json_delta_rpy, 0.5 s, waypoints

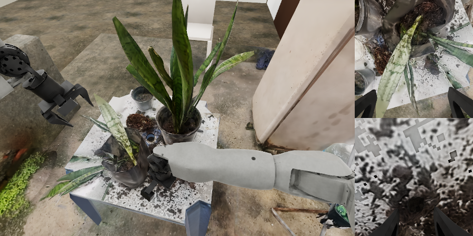R 420 118 26, 0 0 -100, 57 82 0, 39. L 522 373 331, 7 -32 -94, -74 61 -27, 84. Base. Camera 157 60 743, 65 1 -76, 1 -100 0

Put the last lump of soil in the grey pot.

{"right": {"position": {"x": -1.6, "y": 0.5, "z": -12.2}, "rotation": {"roll": 0.0, "pitch": 0.3, "yaw": 0.0}, "grip": 0.28}, "left": {"position": {"x": -0.2, "y": 0.2, "z": 0.2}, "rotation": {"roll": 0.1, "pitch": 0.0, "yaw": 0.0}, "grip": 0.94}}
